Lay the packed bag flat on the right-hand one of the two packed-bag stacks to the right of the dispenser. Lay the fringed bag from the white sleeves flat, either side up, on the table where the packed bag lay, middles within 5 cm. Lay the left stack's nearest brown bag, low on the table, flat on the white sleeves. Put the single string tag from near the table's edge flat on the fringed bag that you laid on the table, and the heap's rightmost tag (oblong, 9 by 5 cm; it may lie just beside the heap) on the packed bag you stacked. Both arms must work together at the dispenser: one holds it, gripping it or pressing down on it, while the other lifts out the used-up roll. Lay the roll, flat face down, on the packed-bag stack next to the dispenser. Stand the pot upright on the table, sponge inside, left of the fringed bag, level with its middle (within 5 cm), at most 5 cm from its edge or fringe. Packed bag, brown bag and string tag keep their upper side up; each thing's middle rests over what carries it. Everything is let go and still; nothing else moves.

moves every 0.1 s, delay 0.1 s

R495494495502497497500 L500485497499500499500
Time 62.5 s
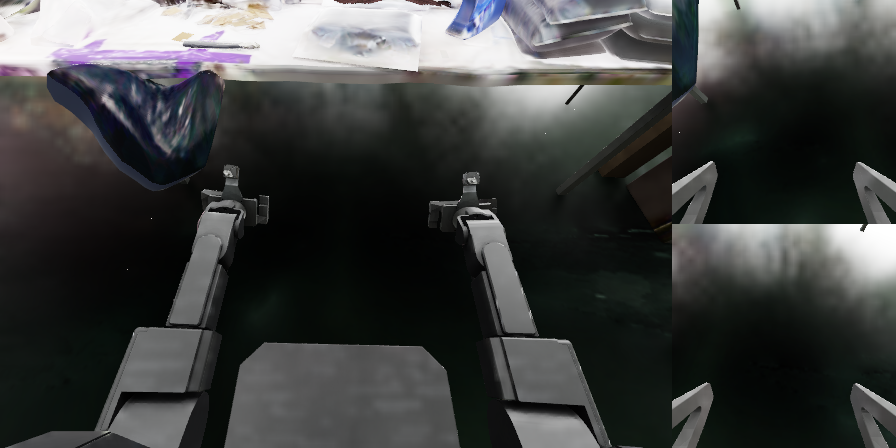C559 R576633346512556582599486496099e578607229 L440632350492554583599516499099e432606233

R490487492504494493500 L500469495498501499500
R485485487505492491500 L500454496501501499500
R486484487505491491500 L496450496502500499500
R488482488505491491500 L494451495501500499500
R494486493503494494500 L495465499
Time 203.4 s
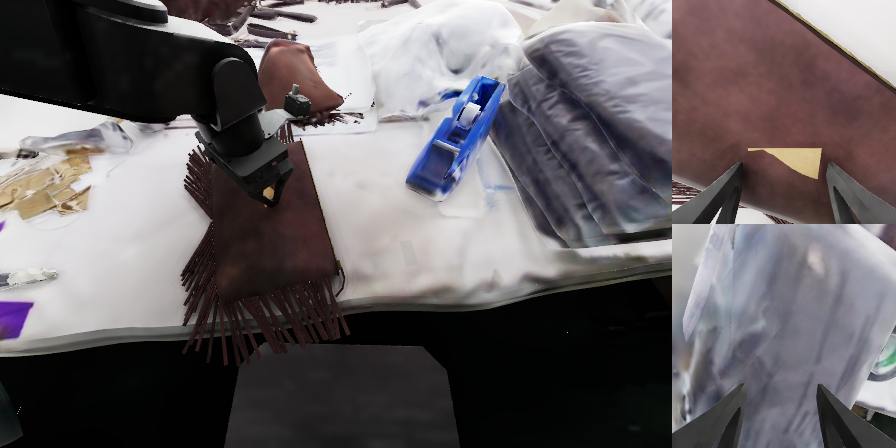C558 R661535313509596526585479549050e643500228 L471577310499600499572500431060e404494296

R473480504507496500500 L494468508502503499507
R466487507503496501500 L487473514504505499507
R462491508501494501500 L479479517504503499500
R474493505501495501500 L485486515503500500500
R472491506501495501500 L479489519504501500511
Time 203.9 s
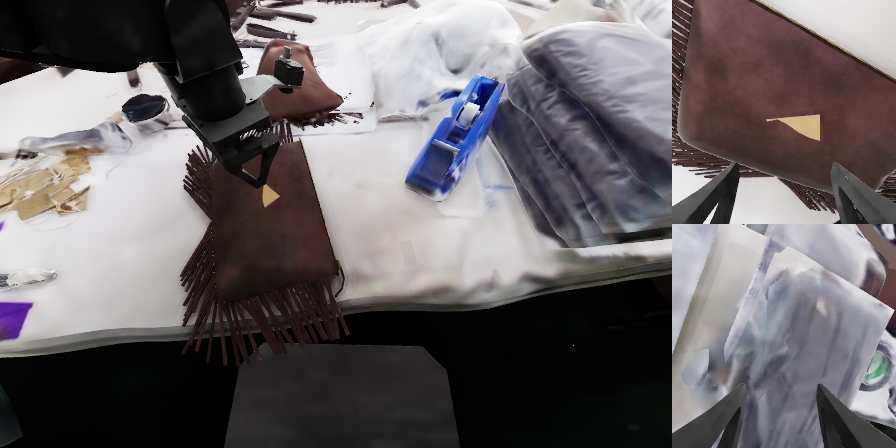C558 R648530316507594532582476552050e643500226 L468566313501600501566500425066e398489290

R467491508501496502500 L473489523504507500511
R460490510501494501500 L463486529505505500507
R470492507500494500500 L473490523504501501500
R471492506500495500500 L474491520503501501511
R468492507500496502500e498496509 L471490522504507501511
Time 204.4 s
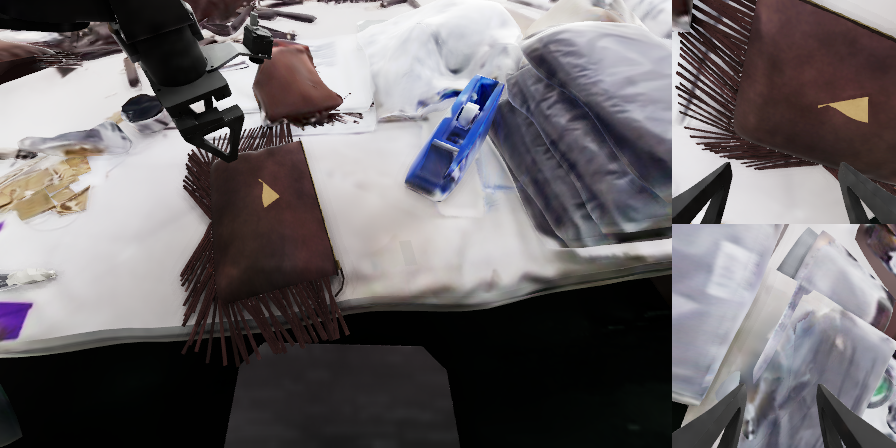C558 R636527321504594533581478554050e642496230 L459562321502600506553504415081e391488283

R460492509500493502500e497493513 L463487529505505500506
R471495506500495501500 L472490522504501500500
R472496505500496500500 L472493521504501501512
R468495506500496502500 L469494522504507501512
R460494508499493501500 L461493528504505500507
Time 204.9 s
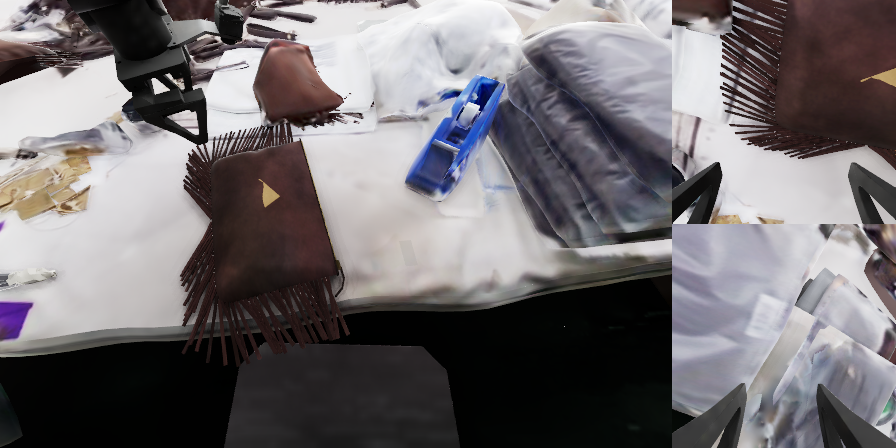C558 R622523325499594534578479559050e641493234 L448559330504599511538509408098e387489279

R472497505499495500500 L470494522503500500500
R472499504500496501500 L471498521503501499500
R467499505500496502500 L469500521503508499500
R460499507499494501500 L460501527503505499500
R470498505499494500500 L470501520
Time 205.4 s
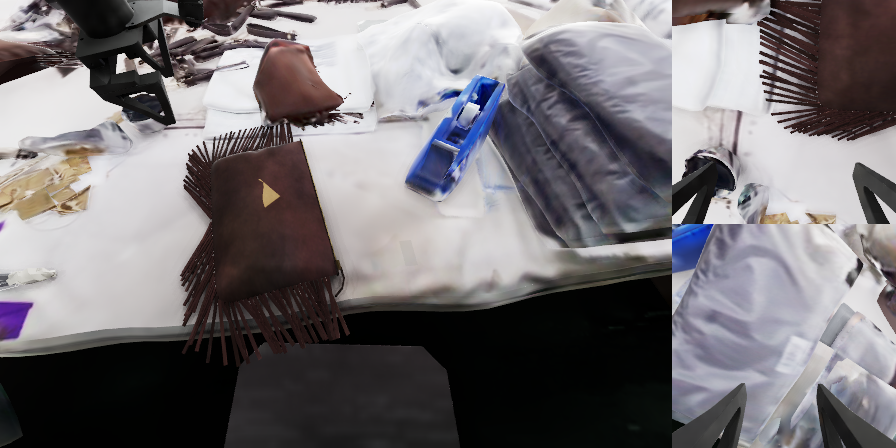C558 R607522330496594534575480563050e638488241 L435558341507599515524513404098e385491277

R472501503498495500500 L471503519502501499500
R469504504497496502500 L470504521503508498500
R461505506496494501500 L462506526502505498500
R471503503497495499500 L473502520
R473505502496496499500 L475502520503502499500e500511506
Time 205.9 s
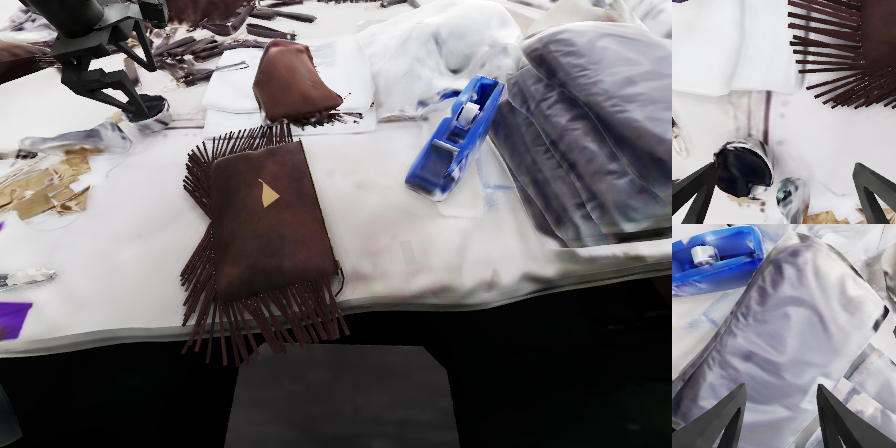C558 R593523334494595530570483569050e633483250 L422561350512598517517515403098e385495279

R470508503495496501500 L475504522503509499500e502515510
R462512505494494500500 L471508526502506497500
R474507503496496500500 L481502521502502498500
R476508502496496500500 L487499517502502497500
R472510503496496501500e484489518 L484501517502506499500
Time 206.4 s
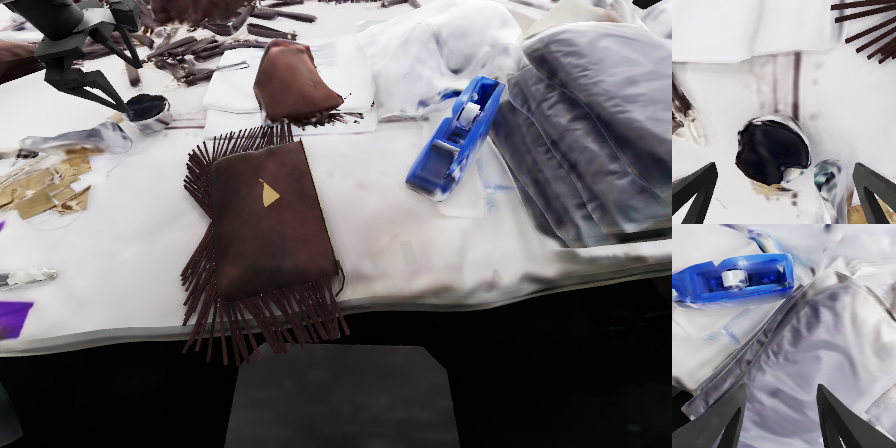C558 R580527337492597523566488574050e626478261 L411564357515597519501519402098e386502282

R464514505494495500500e478488525 L484504520501505497500
R476508502496497499500 L493501515501502497500e509499511
R480509503496498500500 L506496508501499495500e507488505
R479510504495498501500 L496496500500501503500
R473511505495497500500 L499496501
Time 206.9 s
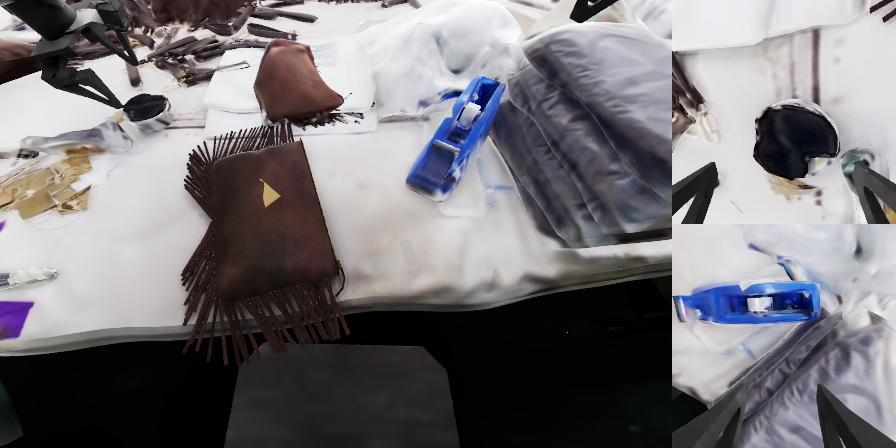C558 R567532339490598516561494579050e619476269 L407566363520596520498520402098e388504286

R475509504496497500500 L500497500
R488503502 L501497500e504487501
R492502502498500501505 L502497500e505485502
R490502502498499501505 L501497499
R488503502 L503499501
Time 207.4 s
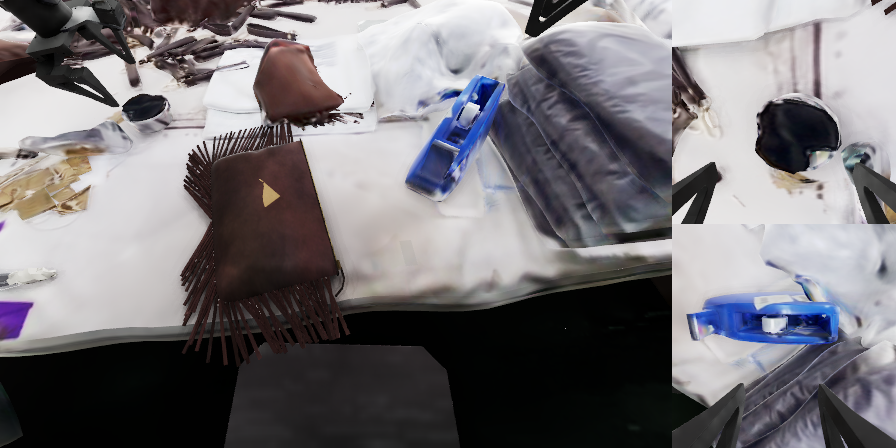C558 R559535341490599511558497581054e613475276 L406565363519596520498521402098e389501286

R489503502498499501500 L504499501
R492501501
R493501502499500500500 Le505487502
R492501500498499500500 Le506485502
R492501501 L497497499
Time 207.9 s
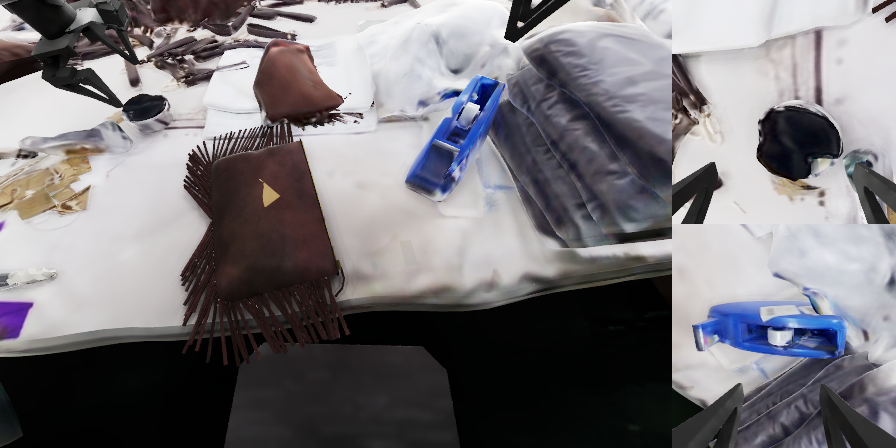C558 R554537342490599509557498582054e610475279 L406566363518596519497520402098e390499286

R494500501 L501498501
R498499500
R499498499
hold
hold
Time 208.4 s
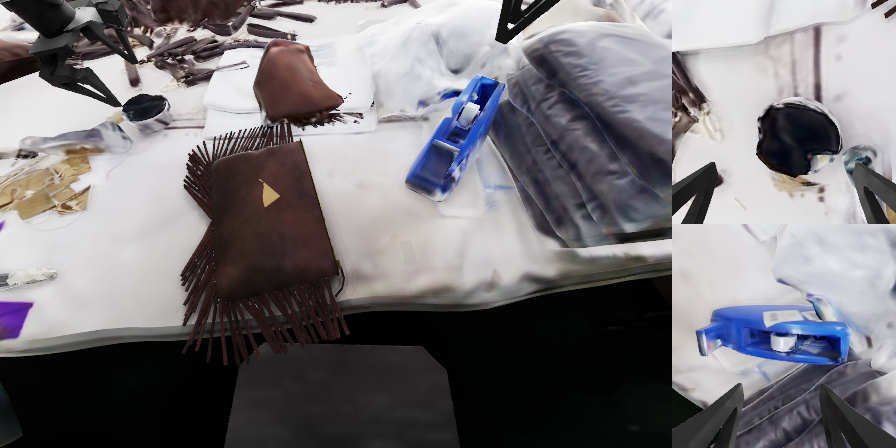C558 R553538342490599508556499583054e609475280 L406566363519596520497520402098e390498286

L500498500
hold
hold
hold
L502511500494501501500
L505521501488502501500
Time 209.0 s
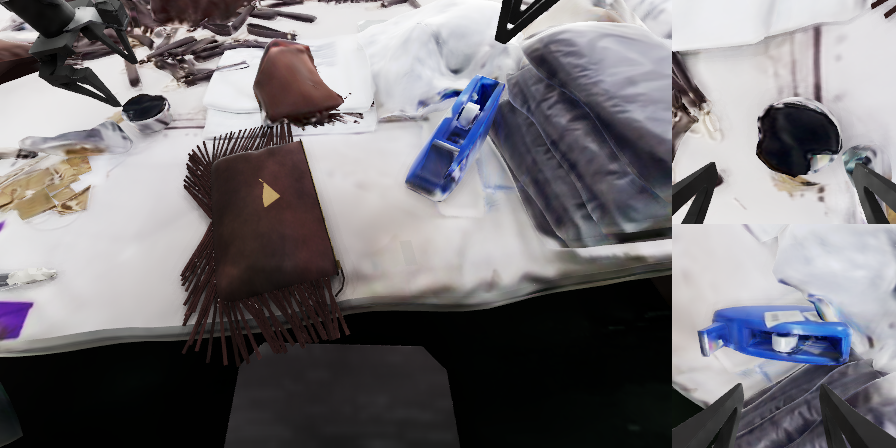C558 R553537342490599508556499583054e609475280 L408566362521596517496518402098e392498288

L500519504491500503500
L496520502495498502500
L491518499496497501500e510501509
L487519498496497502500e510500509
L492515498497498502500
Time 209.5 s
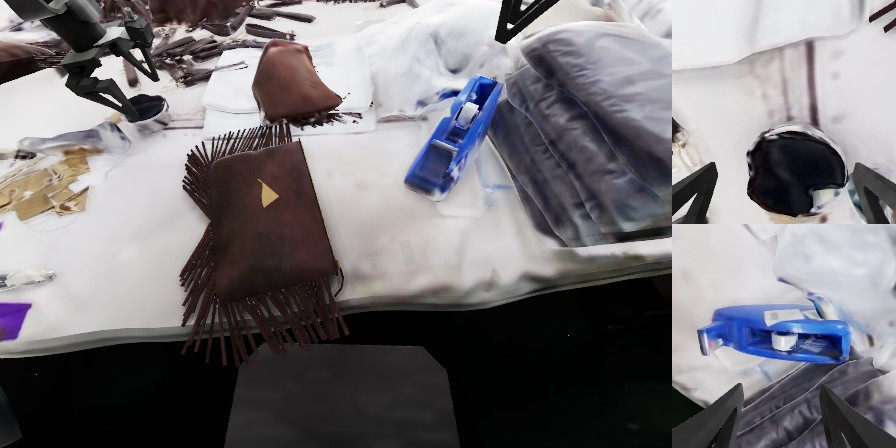C558 R553537342490599508556499583054e609475281 L410576362519598505494507400098e400499295

L495510501
L494511500
L495512499
L495510500
L495509500500498500493
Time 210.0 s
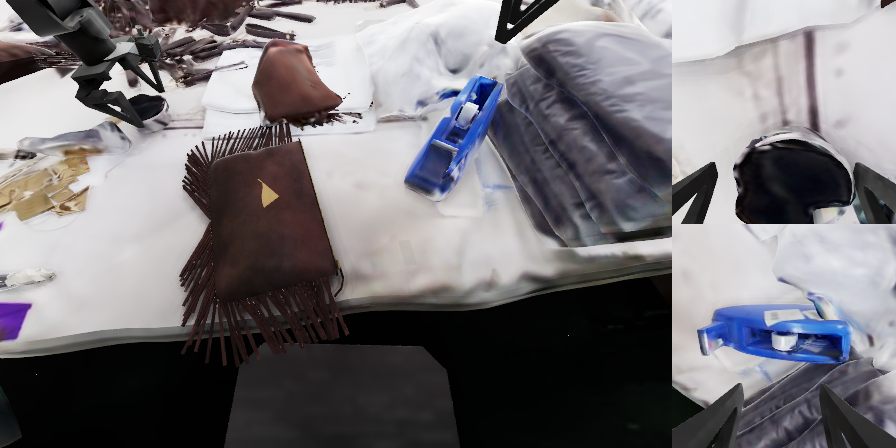C558 R553537342490599508556499583054e609475280 L410579363519598506494507400098e401500297

L495509500500498501493
L496508499
L495505499499499500482
L496503499500499500482
L493503500500499501492
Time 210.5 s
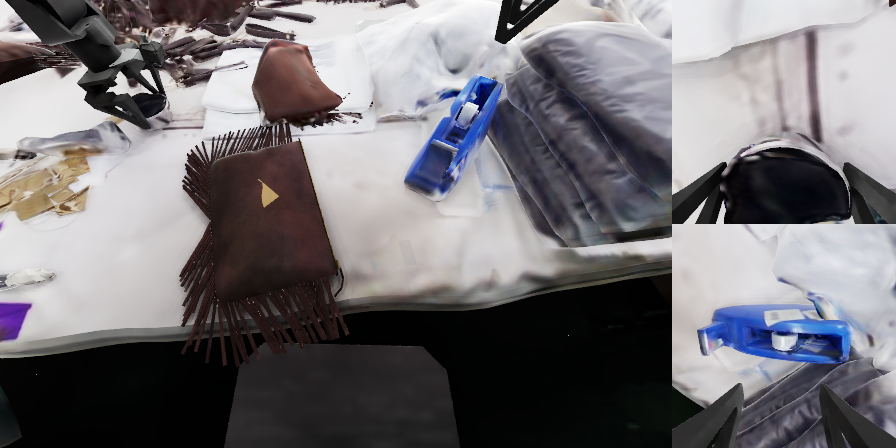C558 R553537342490599508556499583054e609475280 L410581363518598506494507400082e401501297

L495503499500499500493
L493503499499498502493
L495503499
L497503499
L499503498
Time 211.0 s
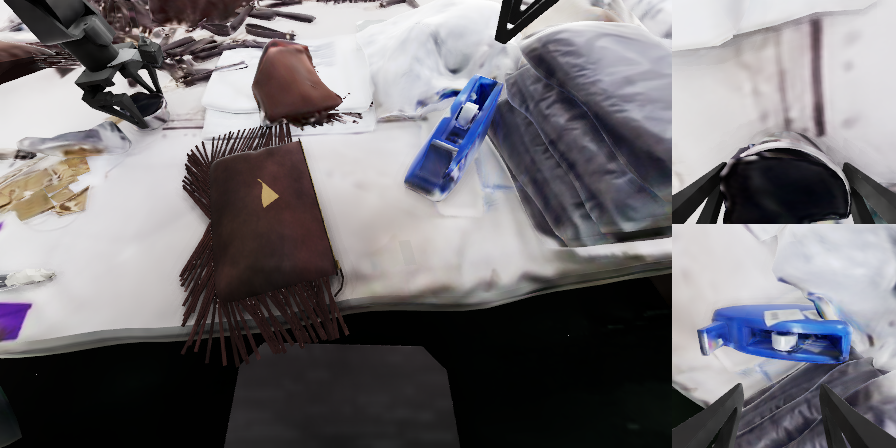C558 R553537342490599508556499583054e609475280 L409581364518598507495508400082e401501297

L500503498
L500503498
L500503498
L500503498
L500503498
L500503498
L500503498
L500503498
L500503498
L500502498
L500489499
L500475499
L502462500
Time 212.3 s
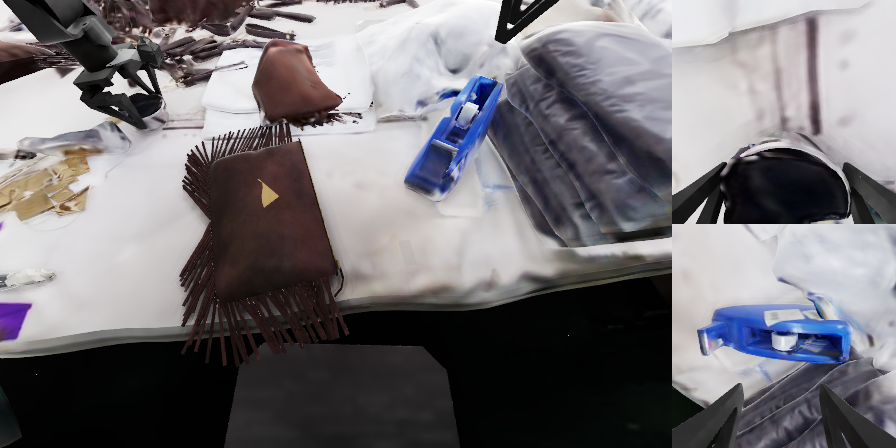C558 R553537342490599508556499583054e609475280 L409580361518598503495504400082e400500296

L504453502503500500490
L511463489503501498490
L514478475
L508488467
L505492464
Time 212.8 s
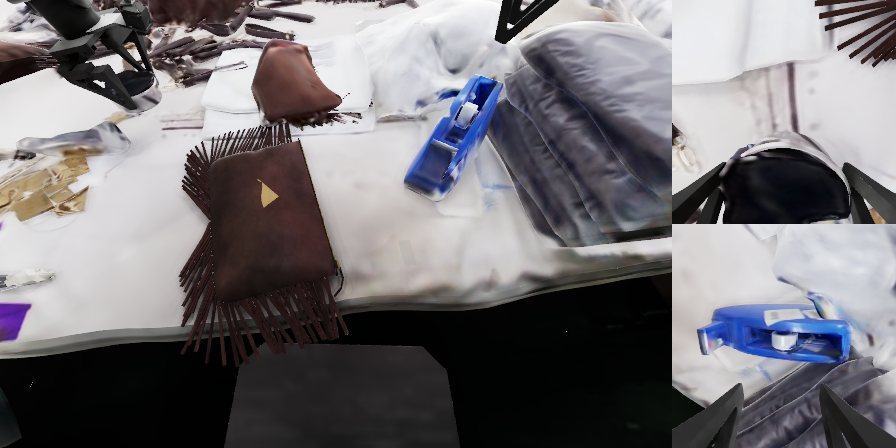C558 R553537342490599508556499583054e609475281 L414567355518598506496506400082e395493289

L512494463
L515496460
L511496470e479503476
L511497470e477509475
L516497469501500497490
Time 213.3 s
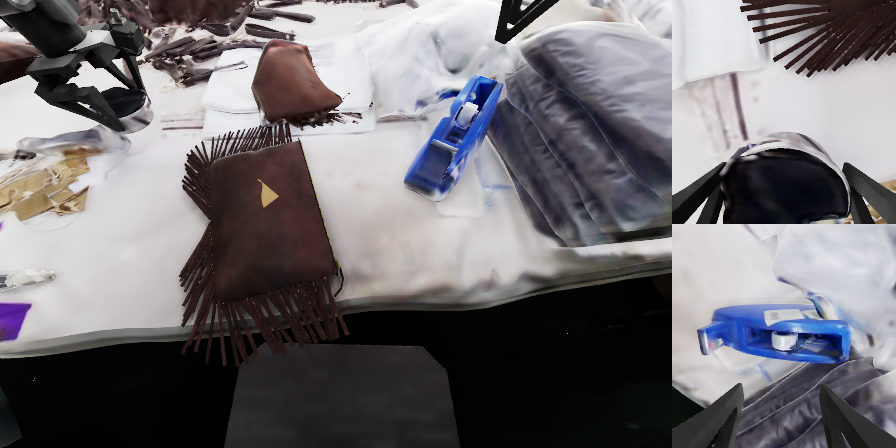C558 R553537342490599508556499583054e609475280 L418567342516599506496506400082e386490278

L518496460
L513493471501503499490e483506477
L513495471501503499490e482512477
L516496468501501497490
L519495460500502497490
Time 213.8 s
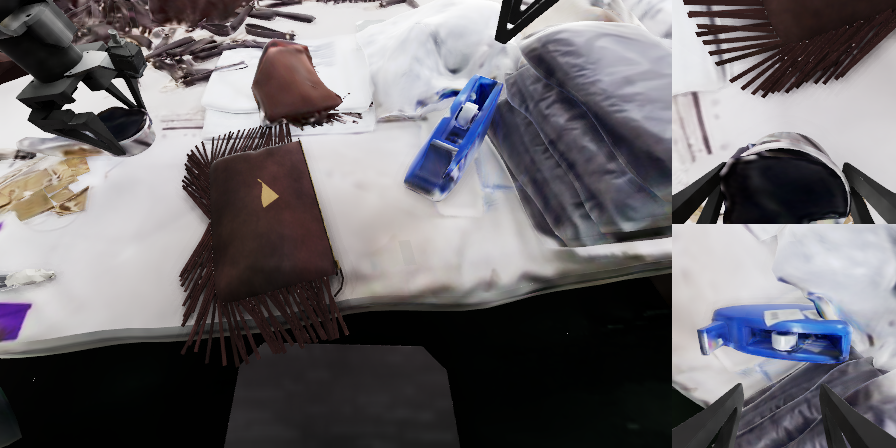C558 R553537342490599508556499583054e609475280 L423567327516599505496506400082e378495268

L514494472501502498490
L513495472e488509480
L513496468e487512477
L519496460501502497490
L514495471501502498490
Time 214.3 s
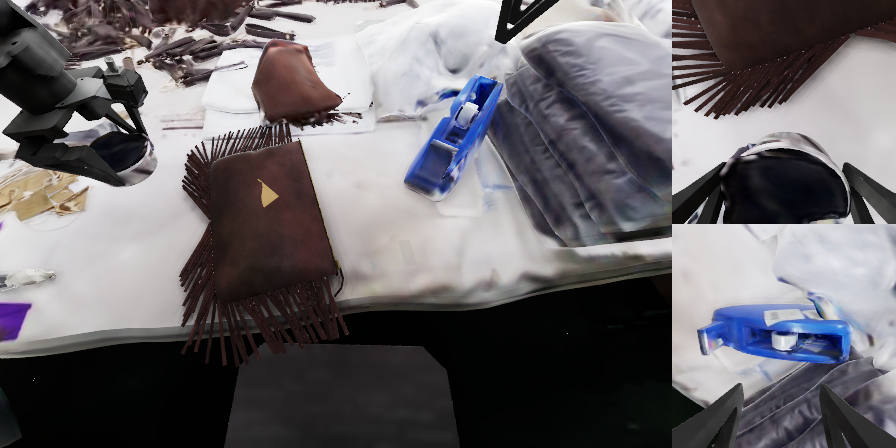C558 R553537342490599508556499583054e609475280 L429567313516599505497506400082e373498259

L515496472501503498490
L514497469
L515498464
L511508475
L508518485
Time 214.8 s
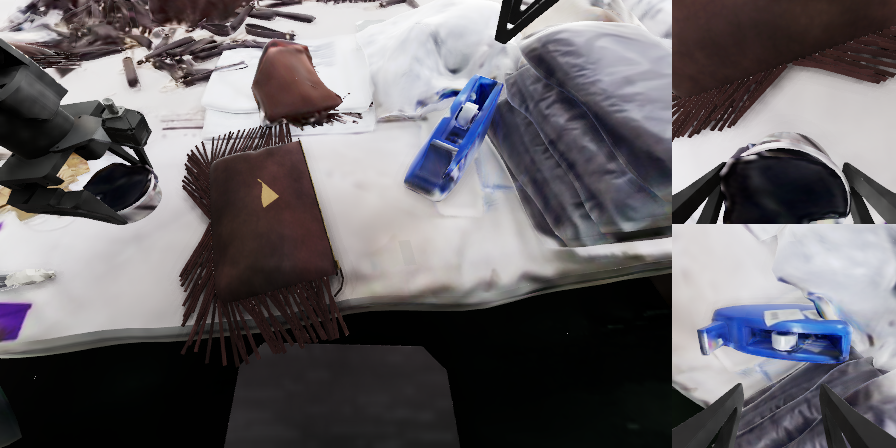C558 R553537342490599508556499583054e609475280 L435568301518598506495507400082e370501254

L502523491
L501521491e498511501
L500514496e498510500
L501507498
L499503502
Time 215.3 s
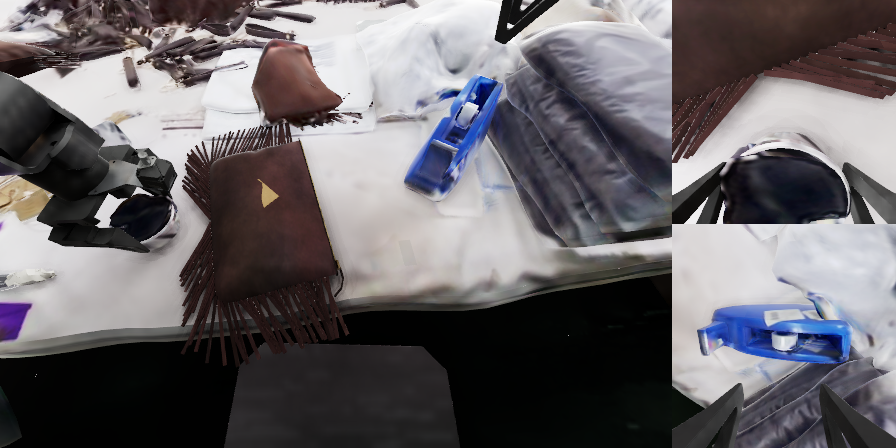C558 R553537342490599508556499583054e609475280 L436580298517598504494505400082e370505255

L499504501
L499502500
hold
L499499499501499500514
L499499499501499500506
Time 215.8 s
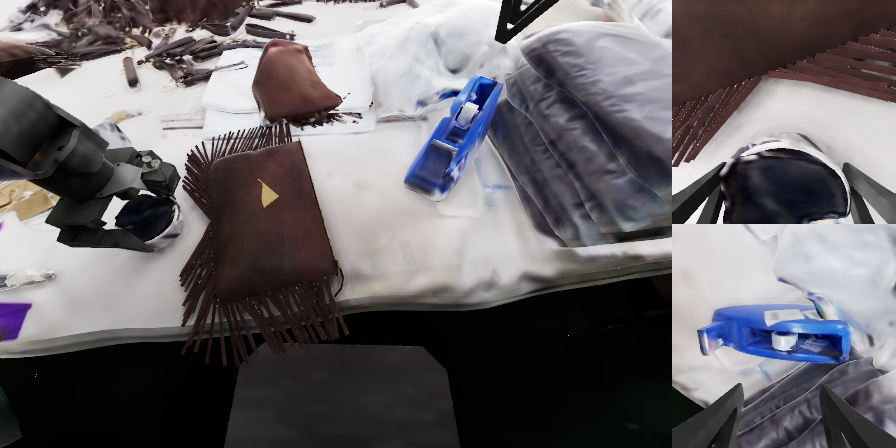C558 R553537342490599508556499583054e609475280 L436581299518598505495506400084e370505255

L498499498
L499497499
L500497499
L501497500
L500498500
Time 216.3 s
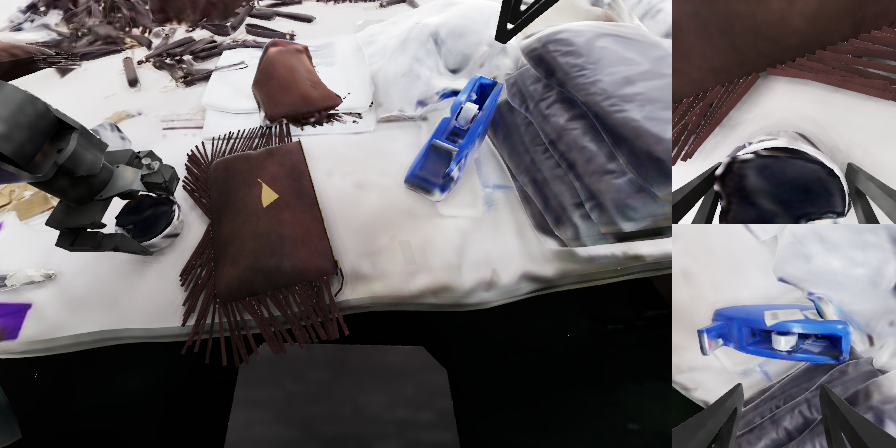C558 R553537342490599508556499583054e609475280 L436581298518598505495506400087e369506255

L499498500500500500513
L500498500500500500513
L500498501500500500508
hold
hold
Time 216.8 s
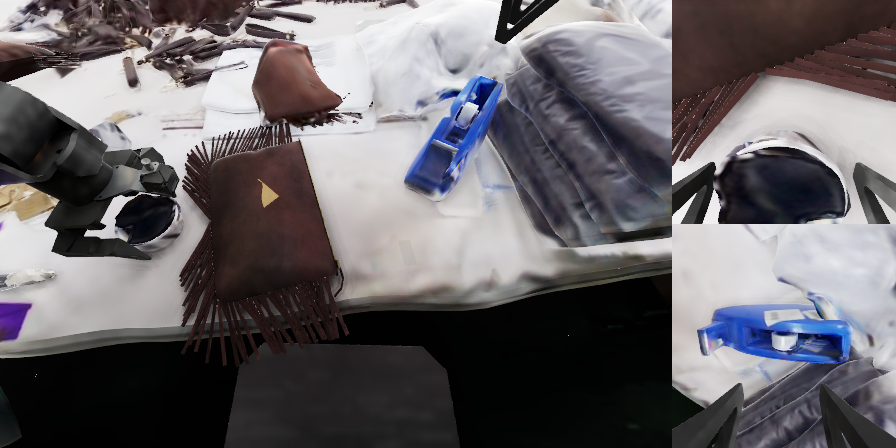C558 R553537342490599508556499583054e609475280 L435581298518598506495507400099e369505254

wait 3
L500483501
L500468500
L504458505
L507457505
L519467509508507499485
L529477513514513499485
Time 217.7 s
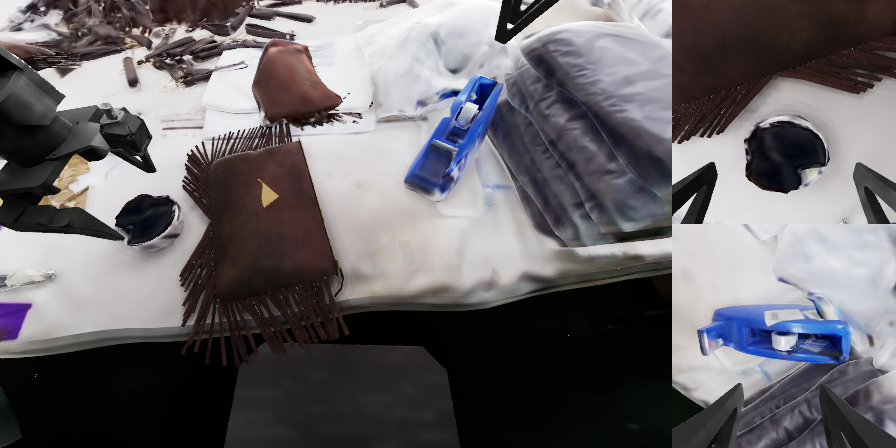C558 R553537342490599508556499583054e609475280 L437564300519598508495509401092e370501253

L537485511513515500476
L539487511513514499485
L530491508509511499493e508500522
L530492506508511499485e509502523
L534494510510512499485
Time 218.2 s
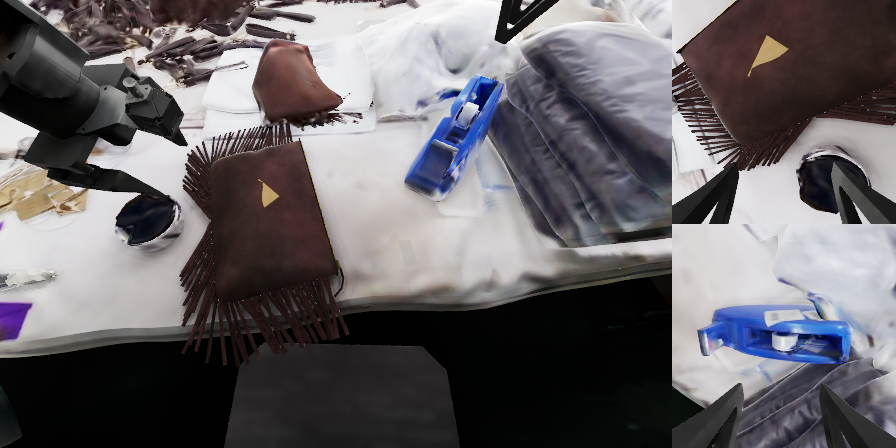C558 R553537342490599508556499583054e609475280 L452559306524594525477530407061e374499262

L531494506508512500492
L531494506508512499485
L533494510511512499485
L531495506508510499492
L533496504507511499485
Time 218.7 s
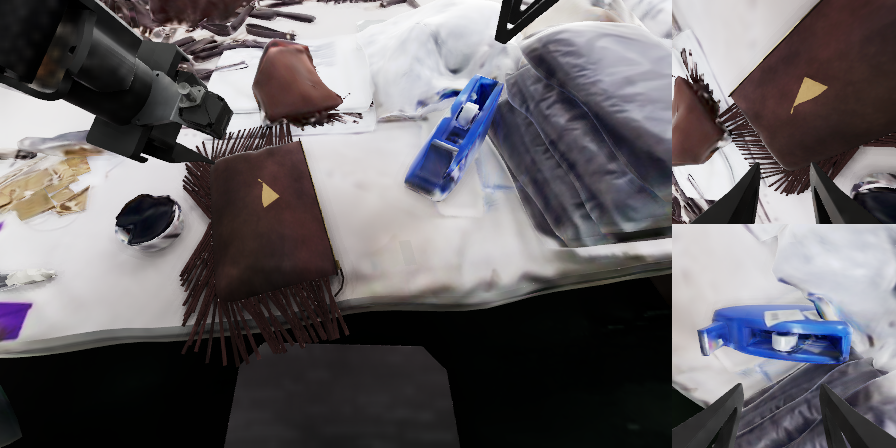C558 R553537342490599508556499583054e609475280 L466555311531588536462546420036e379499272

L534495508510512499485
L531496505508511499492
L532496505508511499487e516508525
L535496509510512498487e518510527
L533498505507510498495
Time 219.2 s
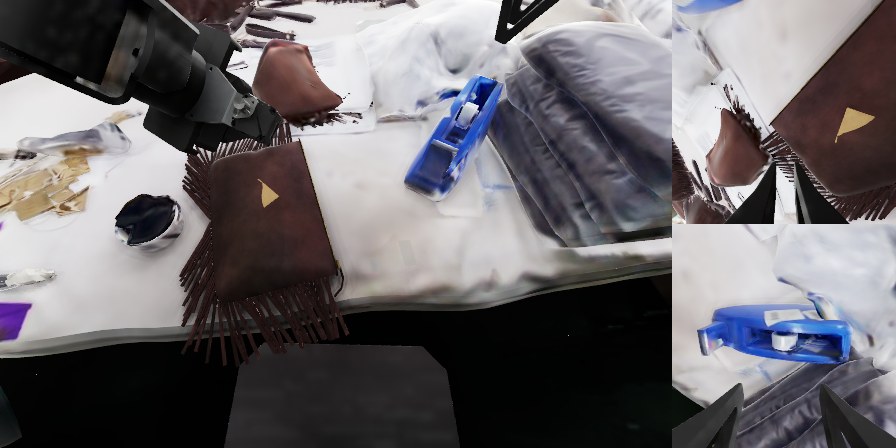C558 R553537342490599508556499583054e609475280 L480552316540580545451560437003e386500282

L530498506504512498496
L533497510505516496500
L536497514503517496500
L534499513500518496500
L534498515500517496500
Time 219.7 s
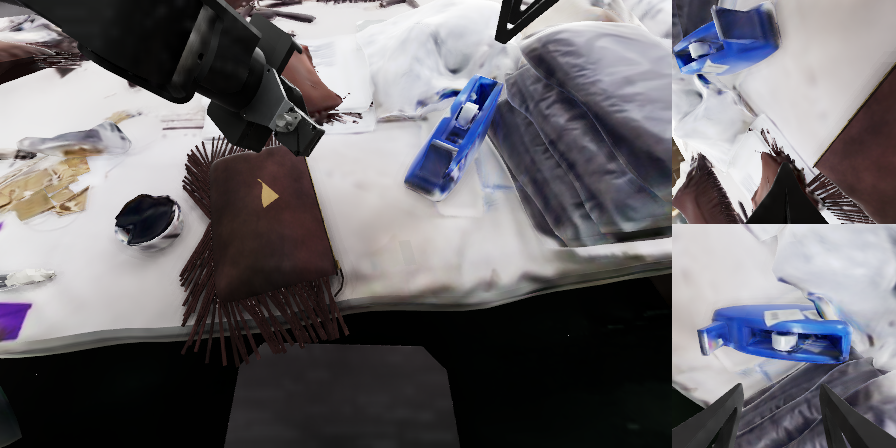C558 R553537342490599508556499583054e609475280 L496552318557574536438567459000e394503292

L533499516500516495500
L535500514501517495500e522518522
L533501513500517496500e523518521
L535501512499518495500
L535500514500517495500
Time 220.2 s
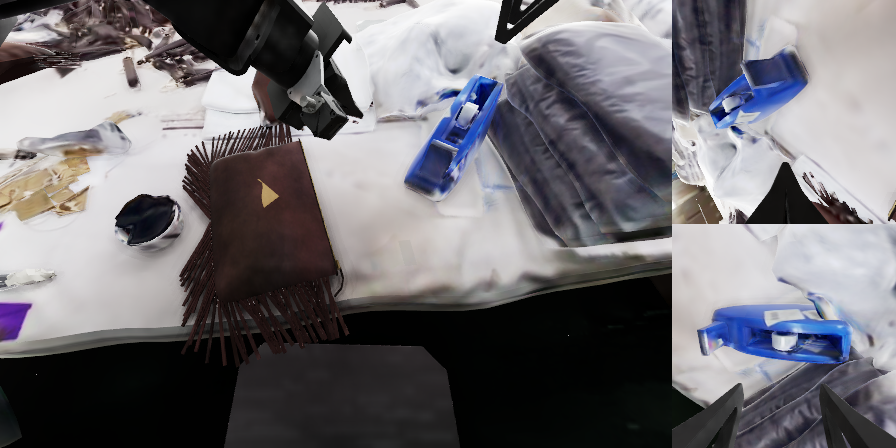C558 R553537342490599508556499583054e609475280 L511552323570569515433572484000e404508300

L534501514500517496500
L533503512499516496500
L521505509498509498500
L517508509499507499500
L517507508500509499500
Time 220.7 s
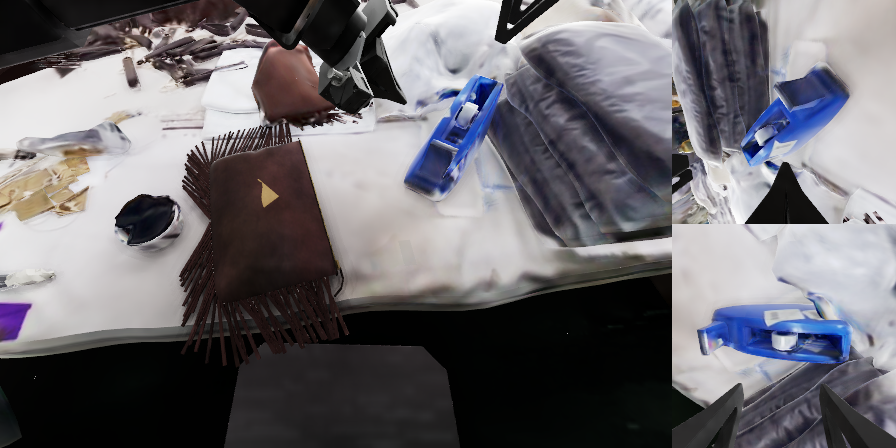C558 R553537342490599508556499583054e609475280 L523550327577564497436577502000e414510306

L520507507499508499500
L517506506499507499500
L510506505499503500500
L508506505499502500500
L510505503499504500500
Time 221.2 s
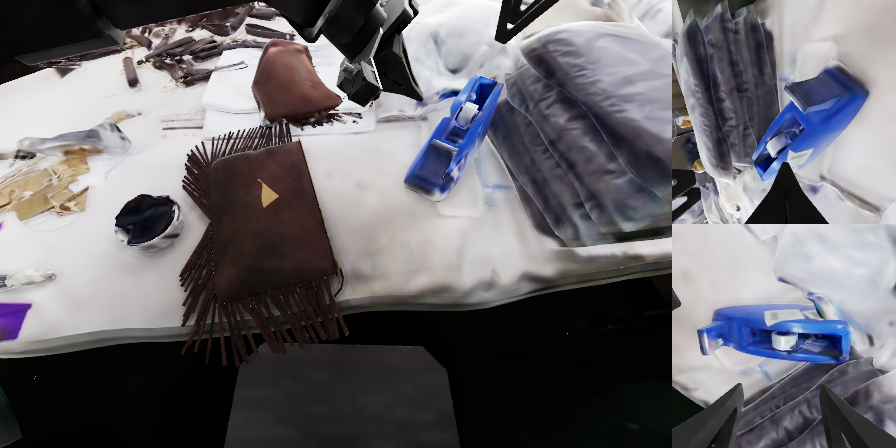C558 R553537342490599508556499583054e609475280 L528551329577562489438578509000e420510309

L512506503500505500500
L512506503500505500500
L510505504499504500500
L510505504500503500500
L507505503
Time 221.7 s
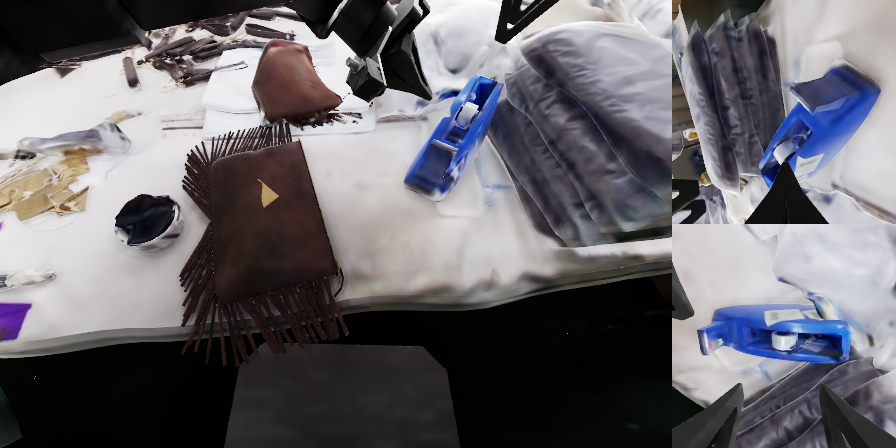C558 R553537342490599508556499583054e609475280 L532551330577561483440579514000e424510310

L505505500
L504505500
L504505500
L504505500
L504505500
L503504500
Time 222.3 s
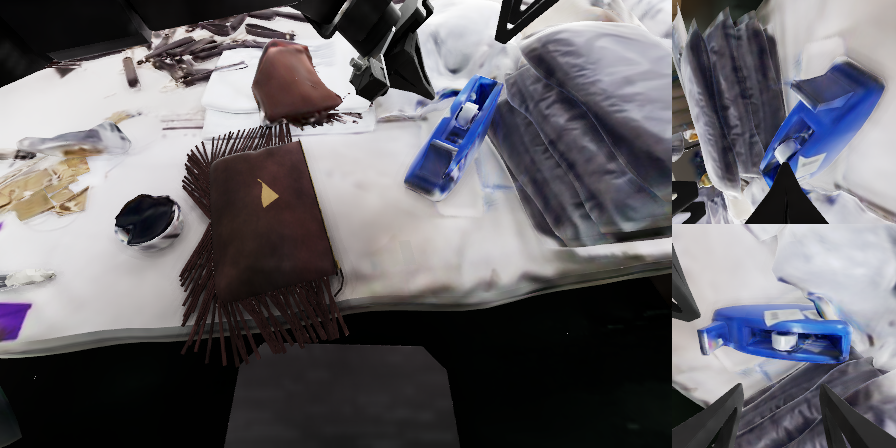C558 R553537342490599508556499583054e609475280 L533552330577562483440579514000e425510311

L501502500
hold
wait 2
R501510500499500499500 L506508499
R501520500498501497500 L512517497
R502528500496502495500 L516525495
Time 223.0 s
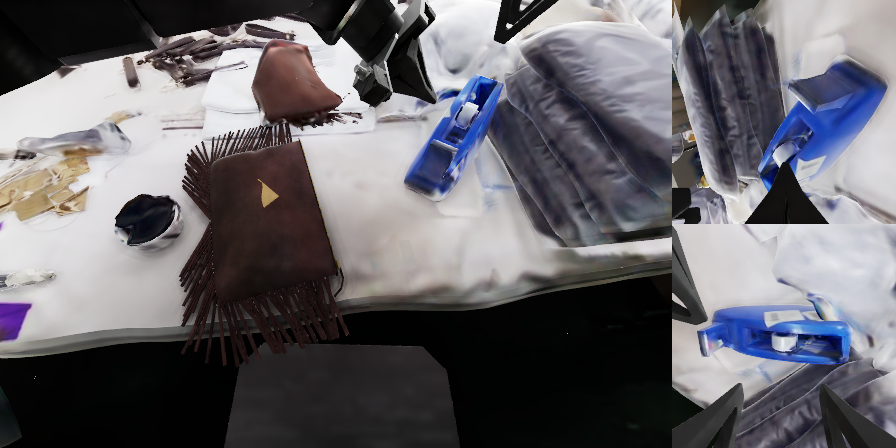C558 R553539343490599508558499582054e608476282 L535555330577562483440579514000e427512312

R501533498495501495500 L516525494
R498532498496500495500 L514521497
R499529498497500495500 L511518498
R499519498498499496500 L506511499
R498516497497499497500e498510508 L502506500
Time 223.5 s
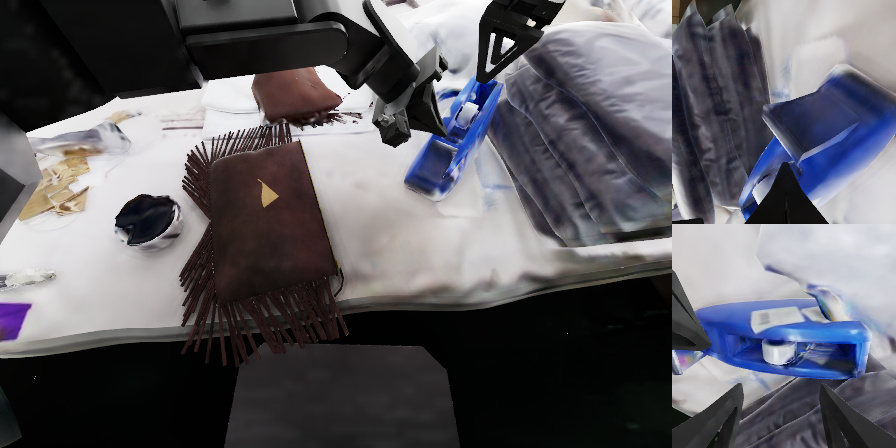C558 R554552343497600503560500580054e606480286 L541566328576562482440579514000e433518314

R499515499498500497500e499511508 L501503502
R497517498 L501503501
R499512499499500498500 L501504500
R498506499 L500504500
R497504499 L500506500
